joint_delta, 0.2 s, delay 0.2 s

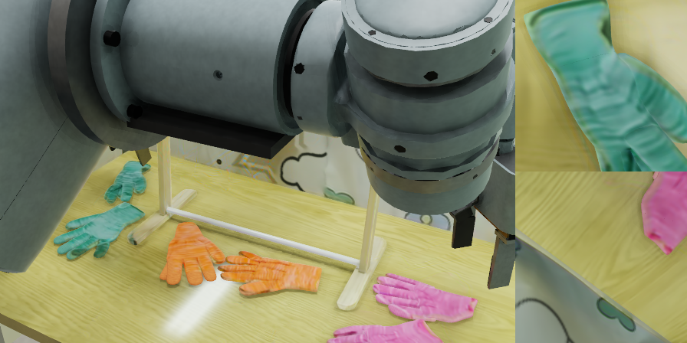R joints 75 110 64 100 -122 -36 1, 403 -403 165, 2 -4 -100, 75 66 -2, 88. L joints 12 110 -93 -87 24 96 10, 567 372 78, 38 6 -92, -11 -99 -11, 88. Camera -339 -455 671, 77 42 -48, 48 -88 0

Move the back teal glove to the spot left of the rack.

R363524523353482531647499 L500500500500500500500499
